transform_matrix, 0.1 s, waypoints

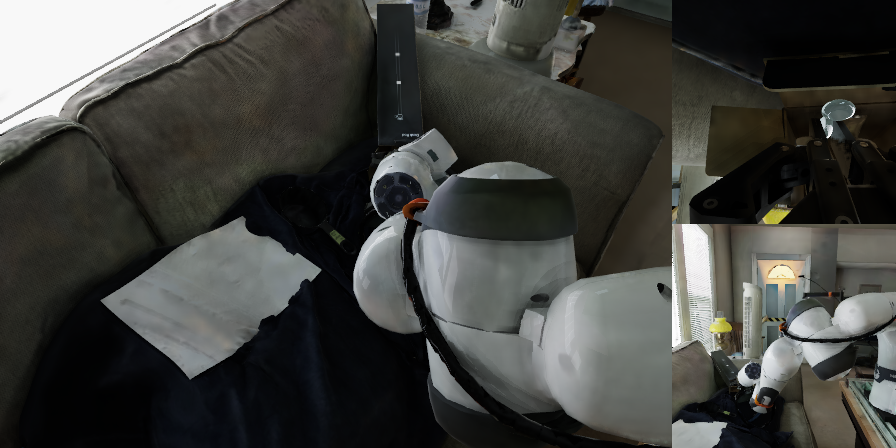R 665 -275 126, 46 -72 -52, 84 54 0, 13. Camera 213 398 818, 46 -48 -74, -72 -69 0
matrix: -0.285 0.844 0.455 0.665 0.441 0.537 -0.720 -0.275 -0.851 -0.004 -0.525 0.126; gripper: 0.013

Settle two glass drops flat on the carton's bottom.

matrix: -0.319 0.836 0.447 0.658 0.471 0.549 -0.690 -0.264 -0.822 -0.009 -0.569 0.137
